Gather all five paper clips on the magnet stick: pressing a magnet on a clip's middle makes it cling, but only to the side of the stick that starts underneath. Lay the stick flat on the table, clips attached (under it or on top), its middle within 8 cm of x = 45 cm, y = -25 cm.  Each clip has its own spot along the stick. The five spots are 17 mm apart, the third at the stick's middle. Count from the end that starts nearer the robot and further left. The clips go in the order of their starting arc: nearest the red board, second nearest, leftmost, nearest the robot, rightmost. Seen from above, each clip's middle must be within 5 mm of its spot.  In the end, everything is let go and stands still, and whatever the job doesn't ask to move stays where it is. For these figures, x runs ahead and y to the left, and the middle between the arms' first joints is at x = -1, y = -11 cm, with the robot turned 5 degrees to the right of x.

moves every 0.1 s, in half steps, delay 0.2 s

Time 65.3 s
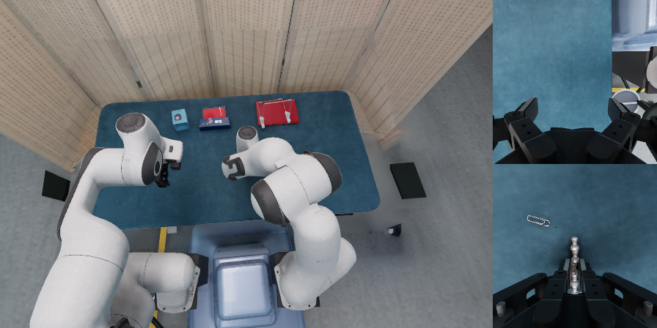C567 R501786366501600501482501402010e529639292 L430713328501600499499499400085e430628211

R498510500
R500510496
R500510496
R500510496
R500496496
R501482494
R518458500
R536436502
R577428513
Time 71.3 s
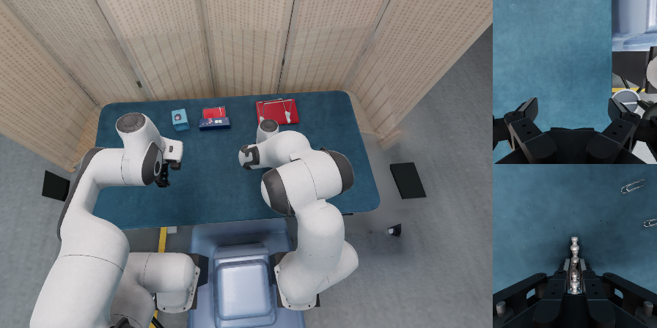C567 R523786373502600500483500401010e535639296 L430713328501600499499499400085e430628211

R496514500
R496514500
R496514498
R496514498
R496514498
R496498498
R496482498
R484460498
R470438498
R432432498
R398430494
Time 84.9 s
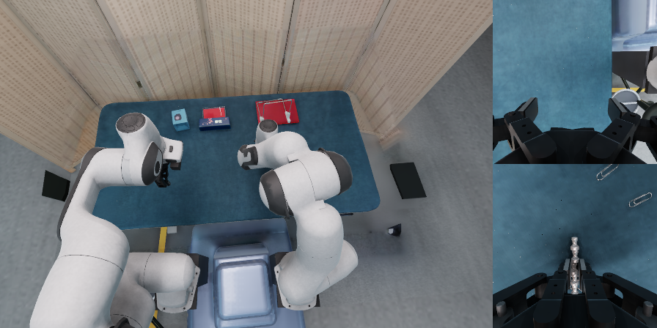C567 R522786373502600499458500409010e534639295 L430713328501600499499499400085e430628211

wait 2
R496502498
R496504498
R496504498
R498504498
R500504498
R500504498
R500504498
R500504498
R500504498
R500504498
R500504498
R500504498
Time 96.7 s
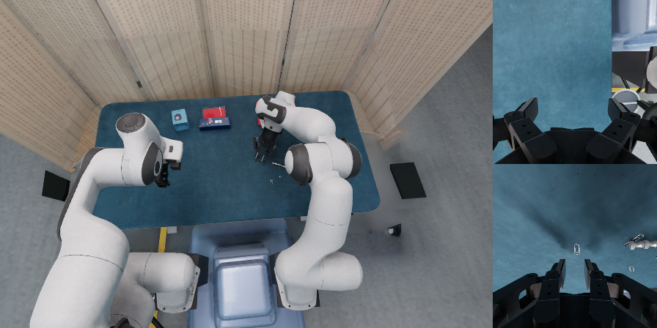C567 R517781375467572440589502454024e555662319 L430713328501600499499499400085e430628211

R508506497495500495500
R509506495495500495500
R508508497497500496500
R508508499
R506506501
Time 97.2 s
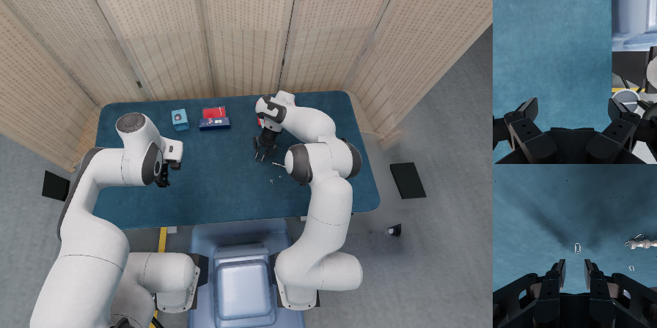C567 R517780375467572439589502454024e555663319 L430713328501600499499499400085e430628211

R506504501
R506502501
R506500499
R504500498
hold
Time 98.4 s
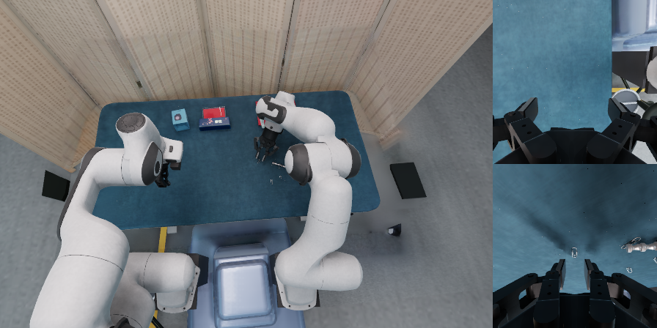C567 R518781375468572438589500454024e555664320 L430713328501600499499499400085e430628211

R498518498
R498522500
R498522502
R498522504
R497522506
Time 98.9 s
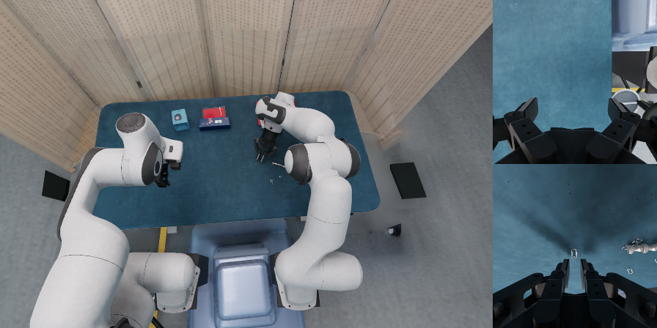C567 R518783374468571437589500454015e555665320 L430713328501600499499499400085e430628211

R497520508
R499518508
R499514508
R499512510
R499512510
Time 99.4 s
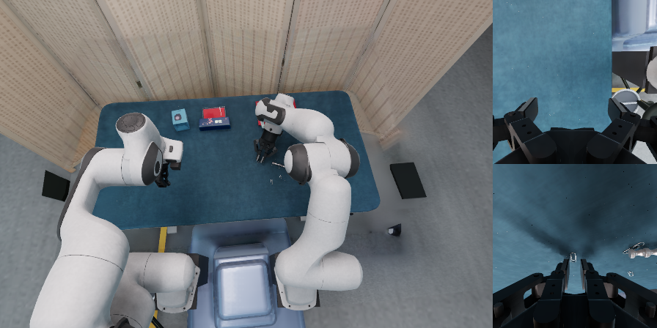C567 R518784374468571437589499454015e555665320 L430713328501600499499499400085e430628211

R499512510
R499510506
R500508504
R500506502
R500506502
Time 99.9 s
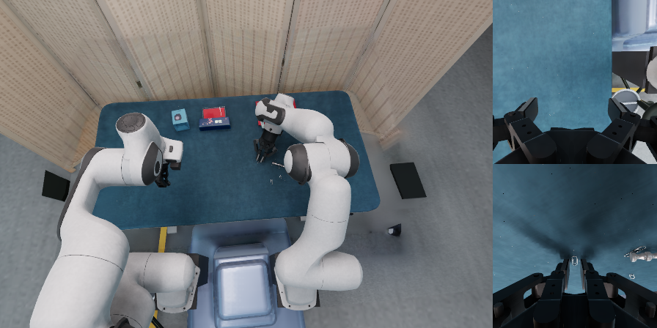C567 R518785375468571438589500454015e555666321 L430713328501600499499499400085e430628211

R500506502500498500491
R500506502500498500491
R500506502500500500491
R502506500
R504506498
R504506498
R504506498
R502506498
R504506498
R504506498
R504506498
R504506498
R504506498
R502506498
R502506498
R504506498
R504506498
R504506498
R504502498
R504498498
R504492498
R504486498
R504478498
R502470498
R502470498
R500470496
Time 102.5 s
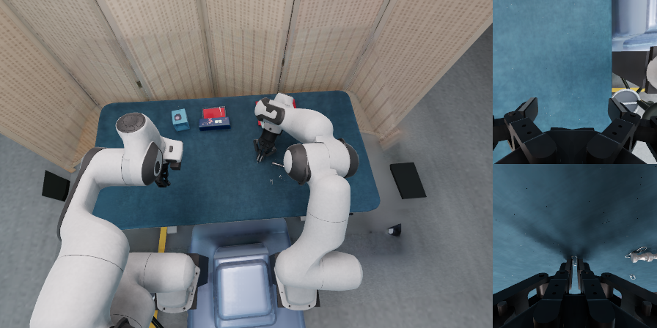C567 R518785375468572438589500454007e555666321 L430713328501600499499499400085e430628211

R501472494
R501472492
R499472492
R501474492
R501478494
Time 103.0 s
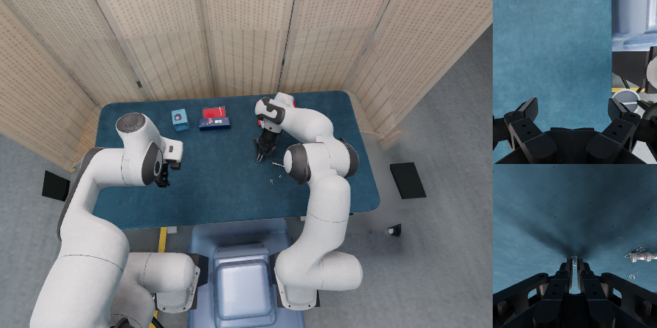C567 R518784376468572438589500454007e555666321 L430713328501600499499499400085e430628211

R501484494
R499492494
R499500492
R499504492
R499504492
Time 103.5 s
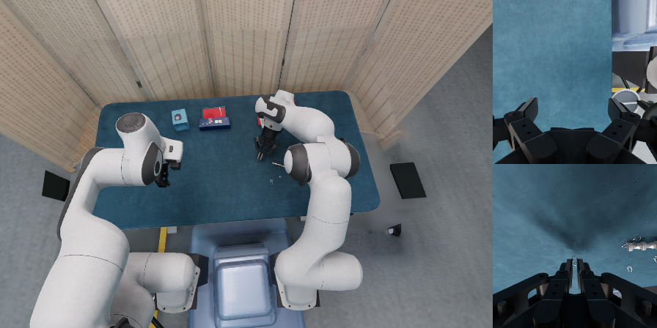C567 R518781376469572438589500455007e555664320 L430713328501600499499499400085e430628211

R498504496
R500502500
R500500502
R498498504
R498498504
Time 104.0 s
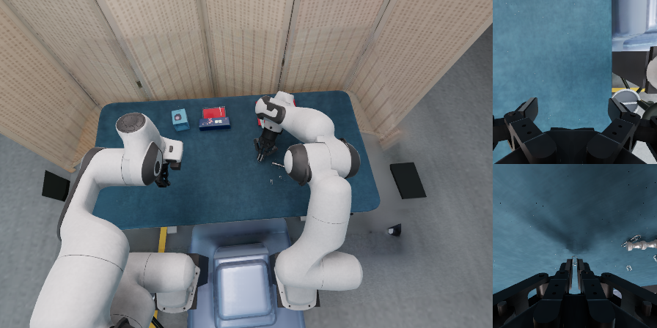C567 R518781374469571437589499455007e555664320 L430713328501600499499499400085e430628211

R496500502
R496500502
R496502500
R496502500
R496500500
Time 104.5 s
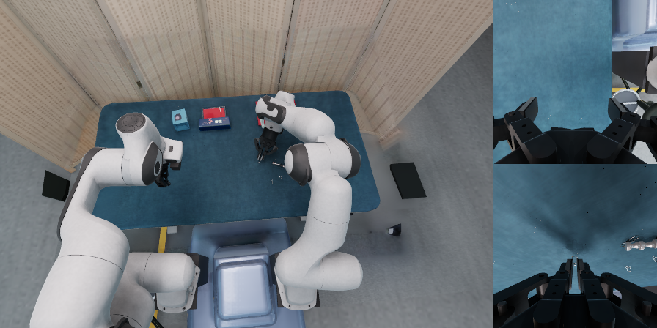C567 R519781375469572438589499454007e555664320 L430713328501600499499499400085e430628211

hold
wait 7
R498496500497504492500
R498492498492510483500
R497482494484520468500
R495474489475528453500
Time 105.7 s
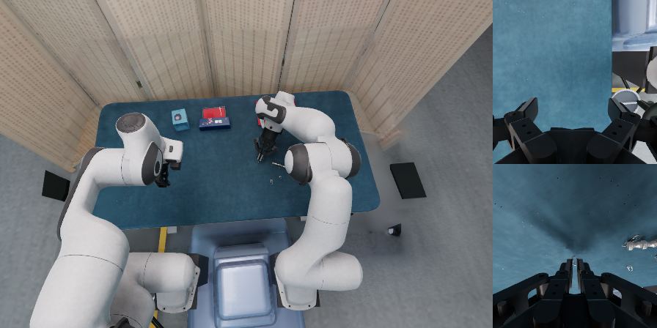C567 R518781375468572438588498452007e554663319 L430713328501600499499499400085e430628211

R492466483469534438500
R494464481466538427500
R492466481467538422500
R494470479470538418500
R495476477470538416500
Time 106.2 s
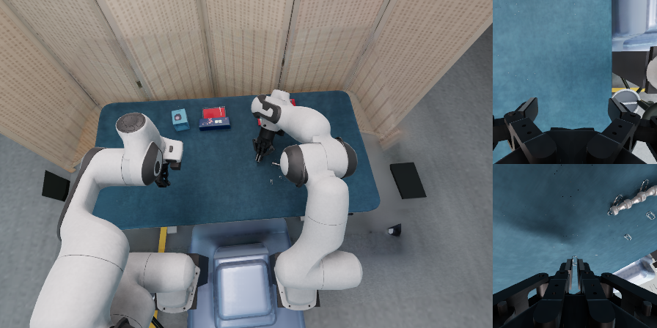C567 R515776370475569432567462437007e550662319 L430713328501600499499499400085e430628211

R497480475472538414500
R499484474474536412500
R499488474477536411500
R499492474479534409500
R499498476479532409500
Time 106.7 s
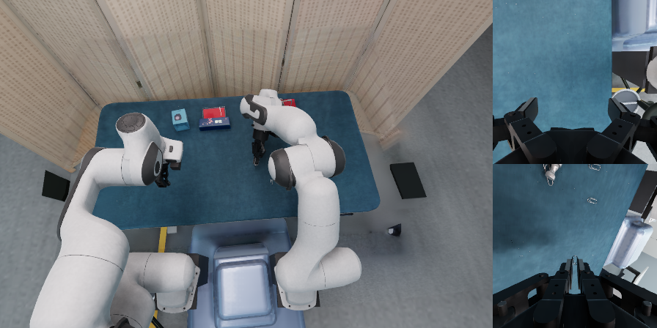C567 R512772363487564424521427435007e541662318 L430713328501600499499499400085e430628211

R497504475481530407500
R497510477483530405500
R496518479485528406500
R496522481487526404500
R498526484487524404500
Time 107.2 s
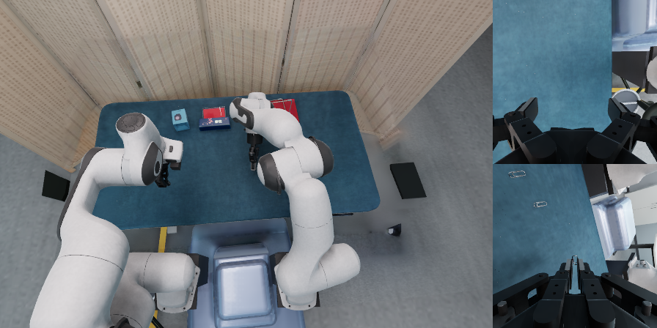C567 R509770355500556417464423448007e533664317 L430713328501600499499499400085e430628211

R498530486490524402500
R497536490492522400500
R497540492494520401500
R498542498495518407500
R498542504499514411500
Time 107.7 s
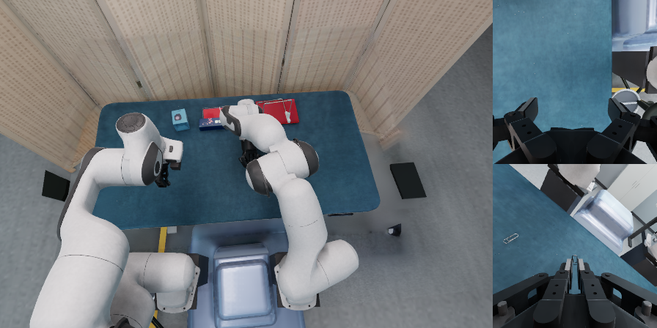C567 R507774349512546412419454465007e525672317 L430713328501600499499499400085e430628211

R499538510499510425500
R498532514500508436500
R498524516502504454500
R496518518502500468500
R496512516501498478500
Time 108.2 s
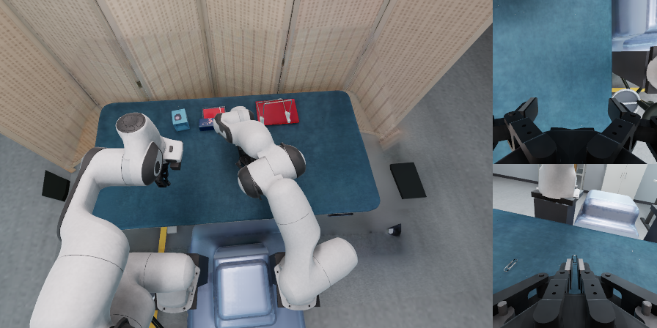C567 R508779347521537410404491474007e520682319 L430713328501600499499499400085e430628211

R494506513500498484500
R495504511499496488500
R495504511499496490500
R495504509501496490500
R495506509501496490500
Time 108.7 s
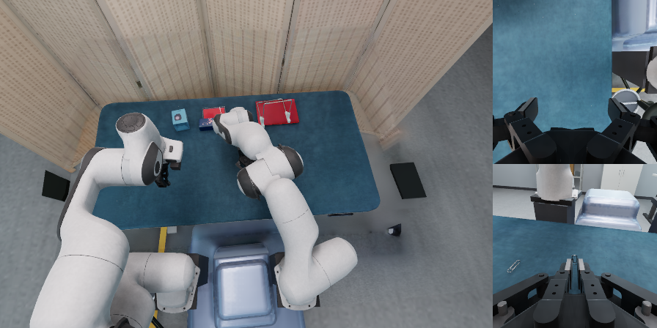C567 R508780348522537410403495475007e519686319 L430713328501600499499499400085e430628211

R495506509501496492500
R493504511501496494500
R492502513
R495498511
R499496510
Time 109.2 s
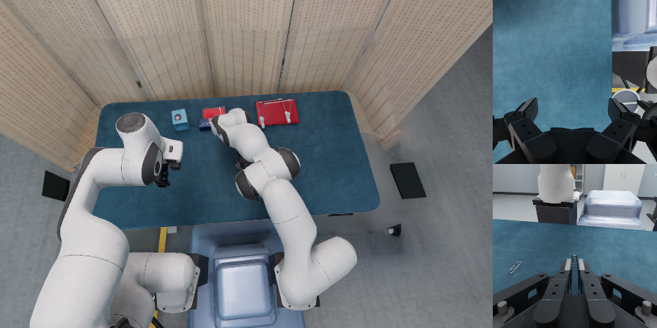C567 R507781348526534410404500473007e518689319 L430713328501600499499499400085e430628211

R502494504
R502494500
R502496498
R500498496
R500498496
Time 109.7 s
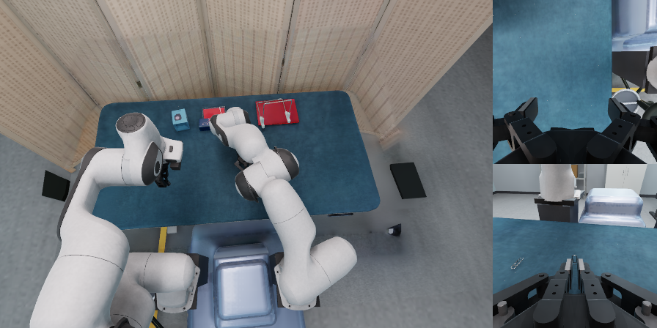C567 R507781350525535410404500473007e517691319 L430713328501600499499499400085e430628211

R500498496
R500498496
R500498496
R500498496
R500498496
R498498496
R498498496
R500496496
R500496498
R502496498
R502496500
hold
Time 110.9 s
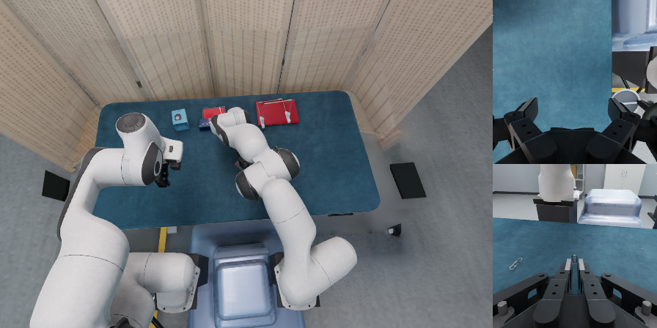C567 R507781349525535410404500473007e518690319 L430713328501600499499499400085e430628211

hold
hold
hold
R500504500
R500504502
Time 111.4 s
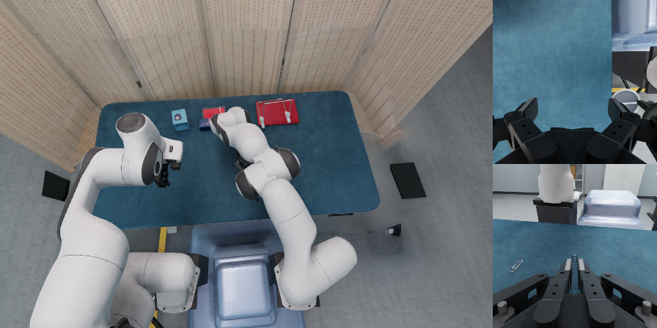C567 R507780349525535410404500473007e518690319 L430713328501600499499499400085e430628211

R500510502
R502514502
R502518502
R502520502
R502520502
R502520502
R502520502
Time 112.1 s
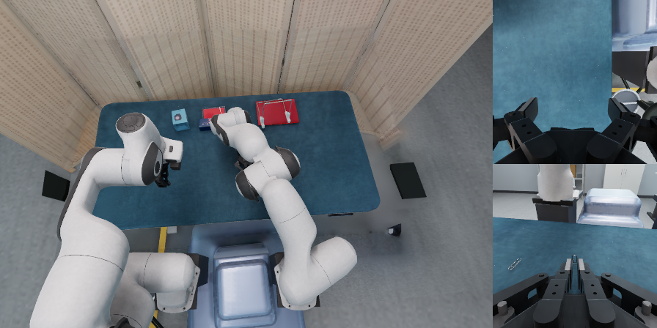C567 R507781349525535410404499474007e518690319 L430713328501600499499499400085e430628211

R502520502
R504518502500498498519
R504518502500498498519
R503516504500498498519
R503514504500498498507
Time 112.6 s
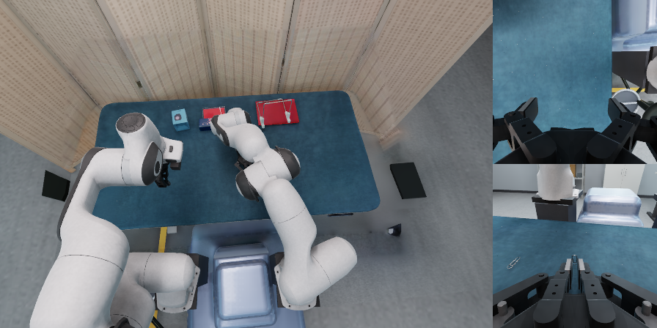C567 R507782349524536410404499474019e518690319 L430713328501600499499499400085e430628211

R502510504
R501506506
R499502508
R499498510
R499498508
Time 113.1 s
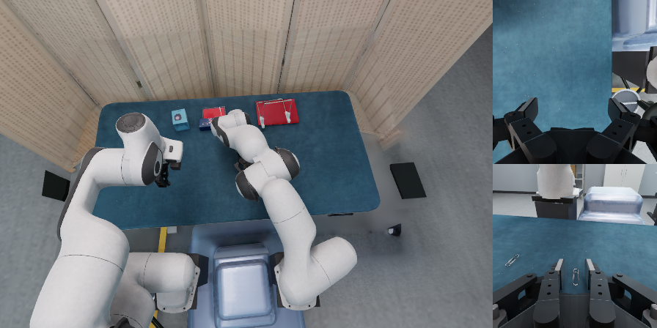C567 R507784348525535410404500473026e518691319 L430713328501600499499499400085e430628211

R502496504
R504496500
R504496498
R504496497
R504498498
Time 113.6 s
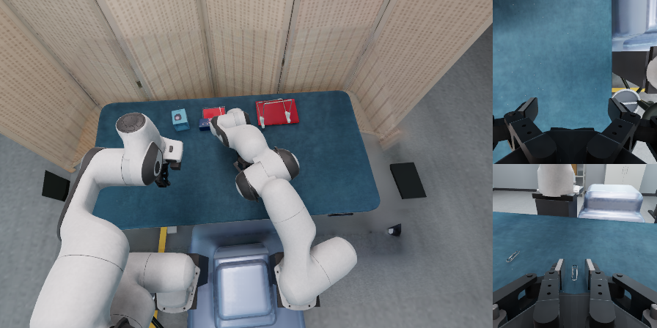C567 R507784349525536410404500473026e518692319 L430713328501600499499499400085e430628211

hold
hold
hold
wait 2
R500486500500500500512
R500472500500500500512
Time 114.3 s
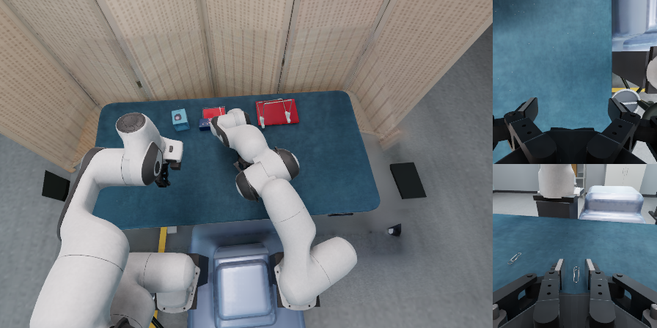C567 R507784349525536410404500473026e518692319 L430713328501600499499499400085e430628211

R504460502509498511512
R508452503517494522500
R525446509530488538500
R543438507538482549500
R558440501542476555500
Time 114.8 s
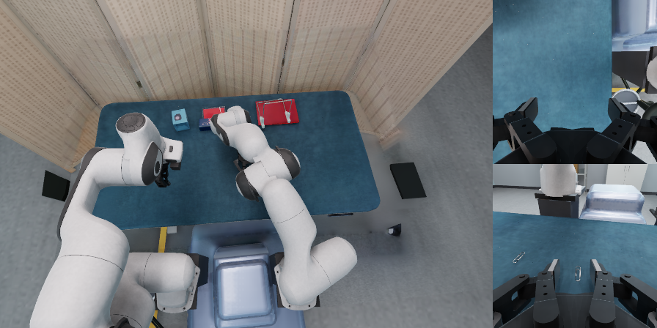C567 R508781353525543413405496470038e519685318 L430713328501600499499499400085e430628211

R568442490544472556500
R573454483544468556500
R573466479544464554500
R573476477546460550500
R573484479547460548500
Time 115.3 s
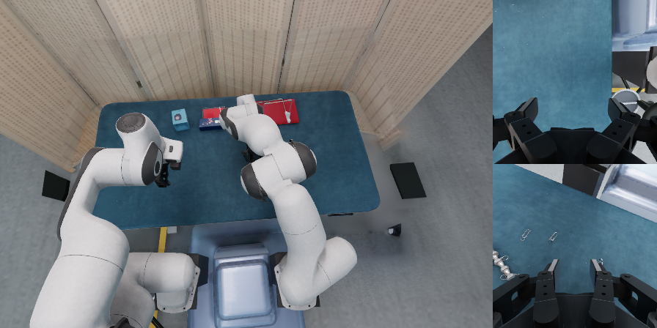C567 R519774362520572434416478451038e524660310 L430713328501600499499499400085e430628211

R573488481549458546500
R573490483549456544500
R572494485550454538500
R570496484552452536500
R562502483549454530500
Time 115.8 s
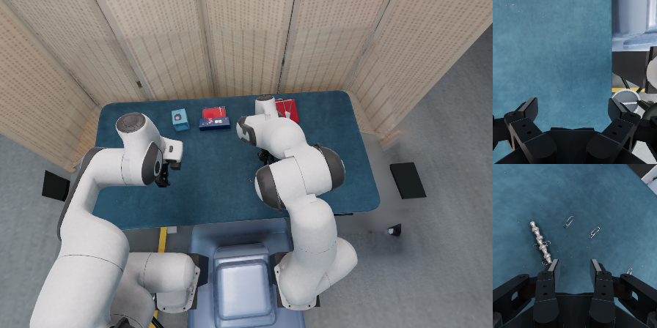C567 R531774368513591461436477427038e533643299 L430713328501600499499499400085e430628211

R557506481547456526500
R541510477540464521500
R525512473534470516500
R506510468522480515500
R494506467515486512500
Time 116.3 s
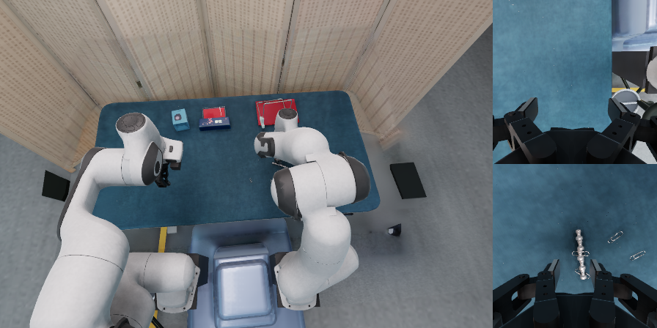C567 R545777372505600493462495408038e542635292 L430713328501600499499499400085e430628211

R488498468509492509500
R487492472507496509500
R489490473505498509500
R491490471505500509500
R493490471505500507500
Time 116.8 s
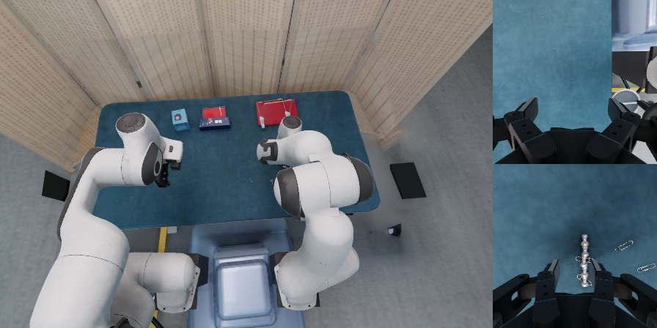C567 R545779372503600498468499405038e543634292 L430713328501600499499499400085e430628211

R493490471505500507500
R496492469501500506500
R498494469
R501498476
R502502486
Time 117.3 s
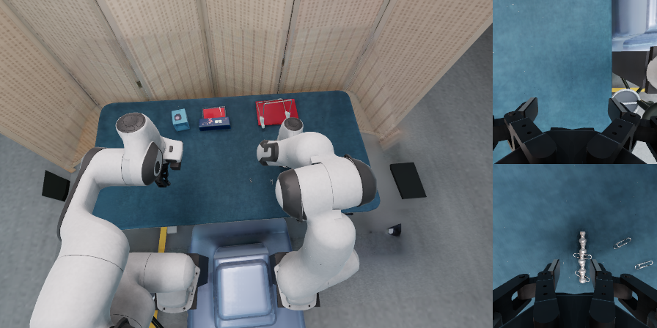C567 R544778371501600500468500405038e544633290 L430713328501600499499499400085e430628211

R501504494
R500506502
R499506506
R499506506
R499506506
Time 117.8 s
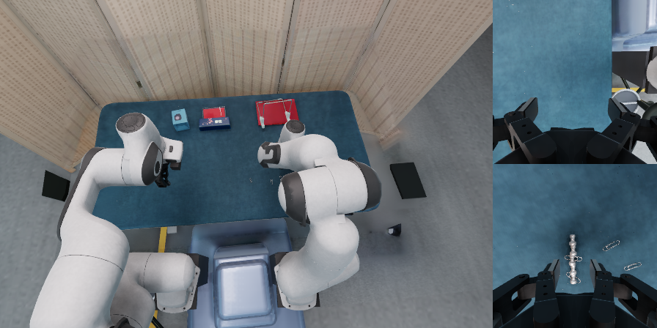C567 R544778367499600500468499405038e545632288 L430713328501600499499499400085e430628211

R499506506
R499506506
R499506506
R499506506
R499506506
R499506506
R499504506
R499504506
R500502504
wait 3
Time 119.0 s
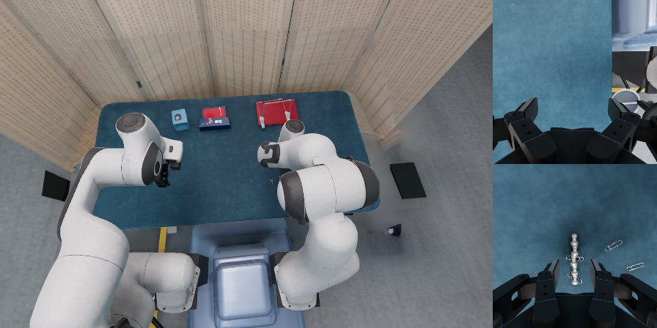C567 R544778368500600499468499405038e544632289 L430713328501600499499499400085e430628211

hold
R498508500
R496520500
R496530500
R498536500
R502534500
R504528502
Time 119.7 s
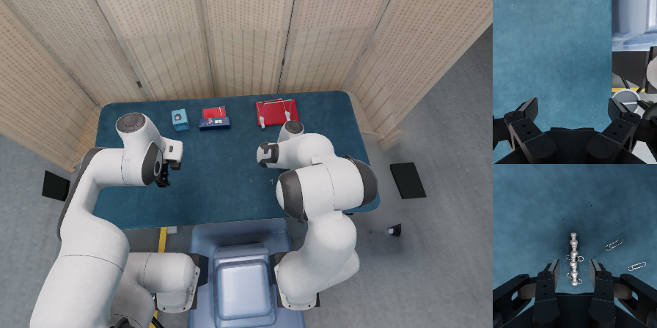C567 R543781368500600500467499406038e544633291 L430713328501600499499499400085e430628211

R506518503
R505510505
R505504505
R505502505
R506500503
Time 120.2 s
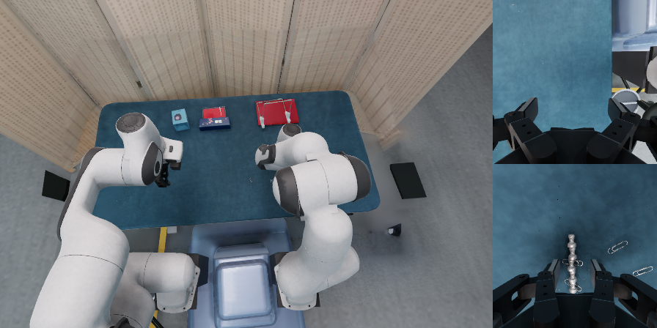C567 R543785368500600499467499406038e542635293 L430713328501600499499499400085e430628211

R506500503
R506500503
R506500503
R506500501
R504500500
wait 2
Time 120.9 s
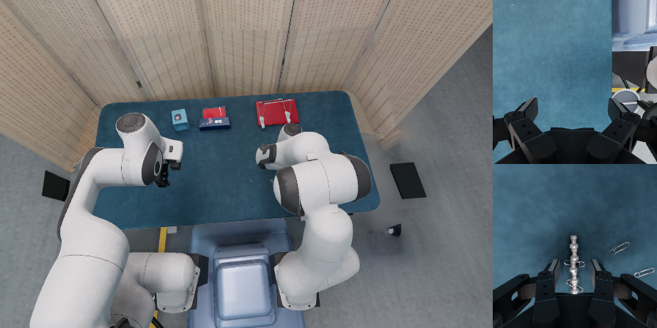C567 R544785368500600499468499405038e543636294 L430713328501600499499499400085e430628211

hold
hold
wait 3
R500500500500502500462
R500502500500502500462
R500490500500500500463
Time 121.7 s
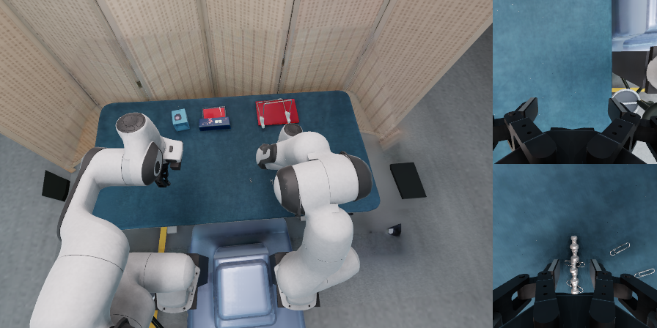C567 R544785368500600499468499405038e543636294 L430713328501600499499499400085e430628211

R500478500500500498478
R489458493500490498491
R478440485500480498490
R444428463500460498490
R417422440498446500490
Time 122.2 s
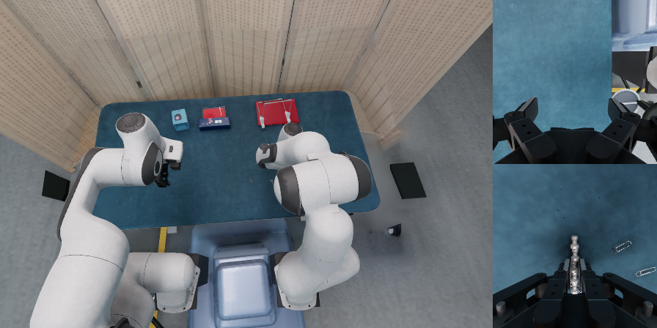C567 R543784369500600500470500405010e543635292 L430713328501600499499499400085e430628211

R393434417498438500490
R381450399498434500490
R390470396498436498490
R401486401498438496490
R429498419500448496490
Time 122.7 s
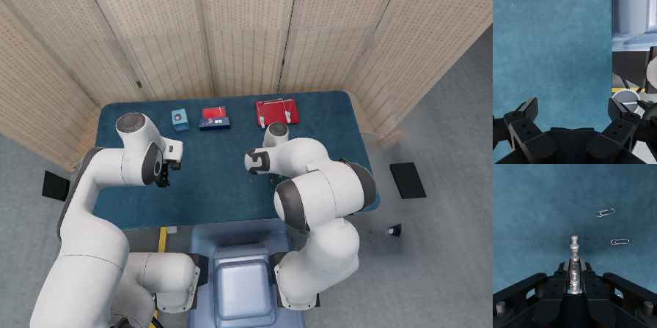C567 R522776361498600500505500400010e541630284 L430713328501600499499499400085e430628211

R449506437502456496490
R475510457502470496490
R494512469502480496490
R504508480502488496490
R510504485502492496490
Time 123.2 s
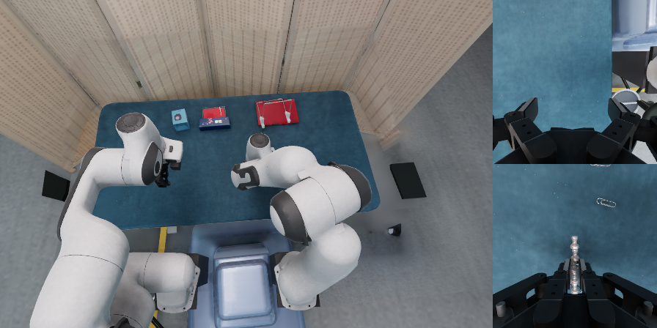C567 R510778351498600499528500404010e539629281 L430713328501600499499499400085e430628211

R510502487502494496490
R509502489500494496490
R509502489500494496490
R509502489500494496490
R507502489
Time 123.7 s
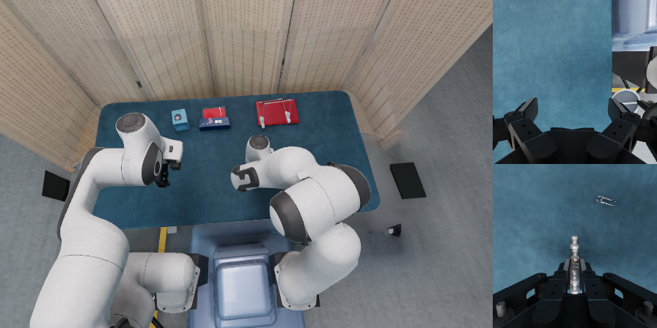C567 R510778351498600500530500405010e538629281 L430713328501600499499499400085e430628211

R507500493
R504498497
R502496498
R502494500
R502494500
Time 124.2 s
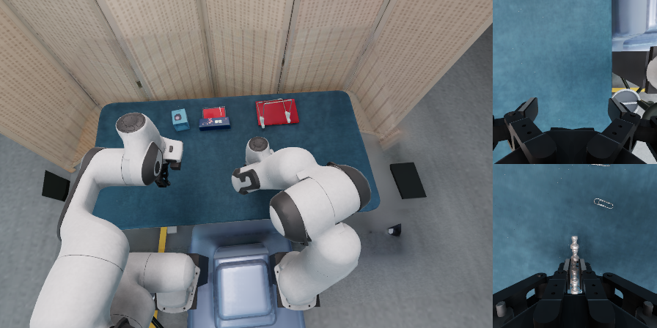C567 R510779349500600499533499406010e538629281 L430713328501600499499499400085e430628211

R502494500
R500494500
R498494500
R498494498
R498494498
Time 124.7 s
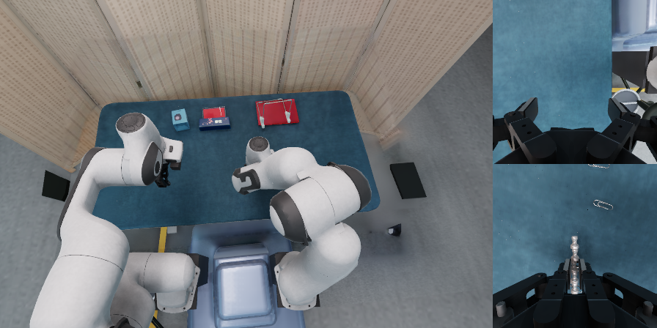C567 R511779350500600500532500405010e539629281 L430713328501600499499499400085e430628211

R498496498
R500496498
R500498496
hold
hold
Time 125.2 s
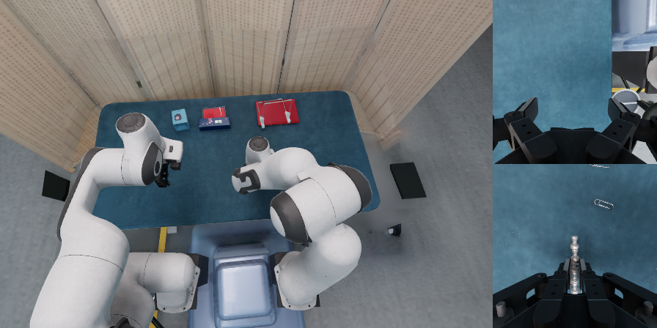C567 R511778350500600500532500405010e539629281 L430713328501600499499499400085e430628211

hold
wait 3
R500512500
R500522500
R500526500
R500532502
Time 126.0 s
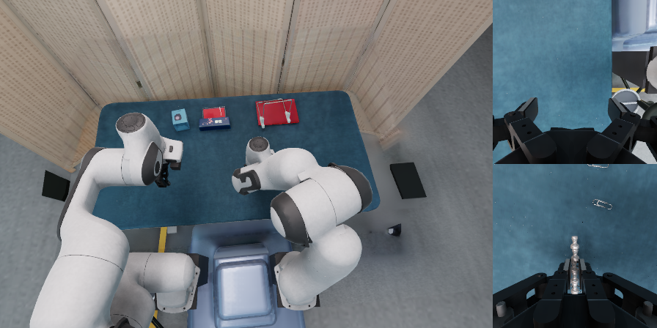C567 R511778349500600500532500405010e539629280 L430713328501600499499499400085e430628211

R498536504
R497540508
R495542509
R495542509
R493540511
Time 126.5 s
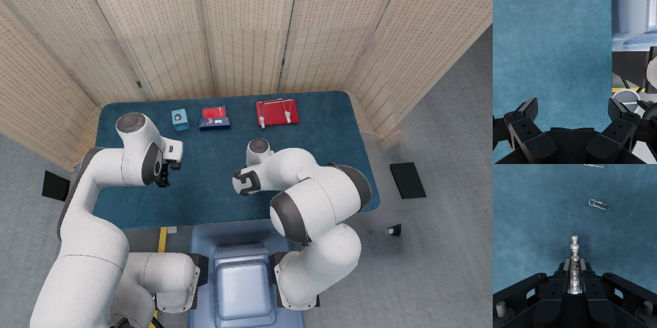C567 R511780348500600499532499405010e538629281 L430713328501600499499499400085e430628211

R493536511
R493532511
R493530511
R491528511
R490526513
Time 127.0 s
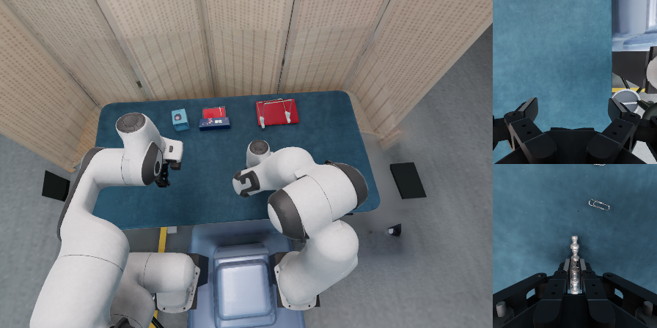C567 R512782348501600499532499405010e537630283 L430713328501600499499499400085e430628211

R490524513
R491522511
R491518511
R493510511
R497504508
